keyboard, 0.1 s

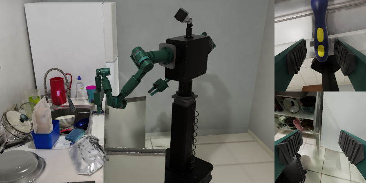R 127 855 2301, -78 57 -25, -31 -1 95, 62. L -282 812 1813, 0 100 0, 7 0 100, 45. Base. Head 26 56. Camera 849, 0 34 94, 100 0 0

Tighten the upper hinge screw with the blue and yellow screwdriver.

R> x1 L> x1
